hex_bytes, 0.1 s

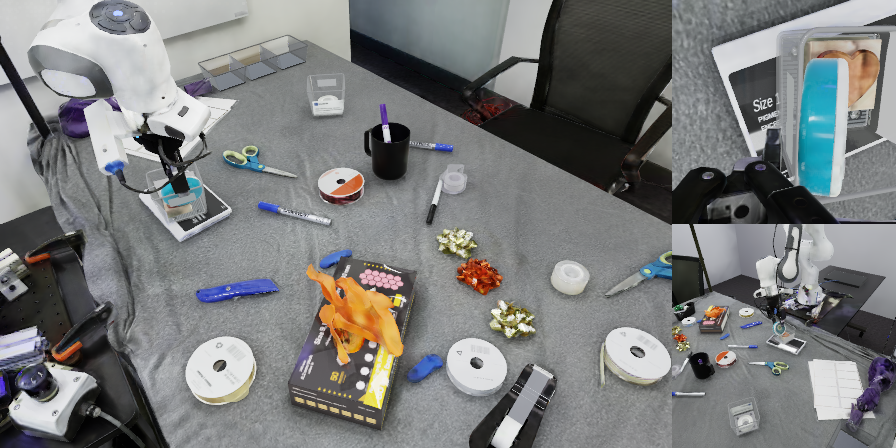R -329 514 703, -12 96 27, -38 -30 88, 64. Camera 624, -4 68 74, 100 6 0

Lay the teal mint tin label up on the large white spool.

7FE7FE7FC80080080044C
